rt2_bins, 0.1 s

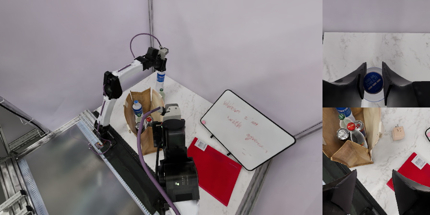R 183 -95 372, 55 63 -55, 76 -66 0, 59. L 626 333 230, 87 3 -50, 3 -100 0, 26. Camera -2 -240 858, 43 41 -80, 69 -72 0

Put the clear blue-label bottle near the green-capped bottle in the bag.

0 128 128 128 128 128 128 75 129 128 135 128 123 128 255
